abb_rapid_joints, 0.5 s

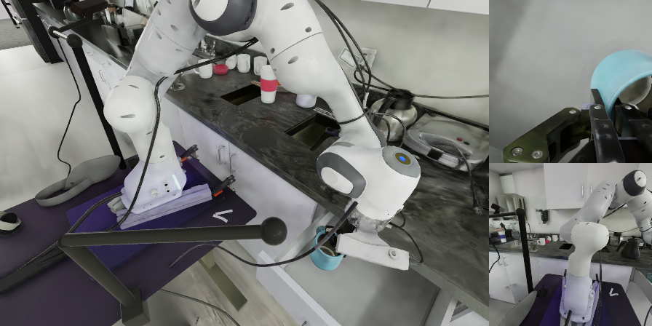R joints -39 40 -30 -110 31 139 -120, 232 -566 -62, 0 3 -100, -51 86 3, 10. Camera -181 -624 549, 50 56 -67, 74 -67 0
MoveAbsJ [-38.9,39.7,-29.7,-109.7,30.6,139.1,-119.9], vmax, fine, tool0;
g_MoveTo 10.4;

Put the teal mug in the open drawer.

MoveAbsJ [-41.5,44.0,-27.0,-107.9,33.0,143.3,-121.7], vmax, fine, tool0;
g_MoveTo 0.0;
